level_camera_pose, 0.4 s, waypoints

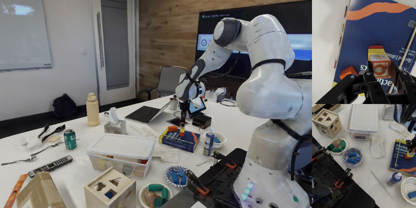R 203 530 1066, 3 100 4, -18 4 -98, 30. Camera 667, 1 35 94, 100 -4 0
R551632516503600504482504402030

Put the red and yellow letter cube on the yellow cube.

R551632516503600504482504402043
